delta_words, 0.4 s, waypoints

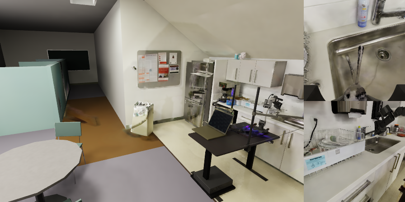R 2094 896 2581, 81 58 7, 8 1 -100, 39. Camera 1067, 0 28 96, 100 0 0

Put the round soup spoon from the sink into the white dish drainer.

R left 109 up 61 away 87 tipnear 1 ccw 25 tipright 1 close 12
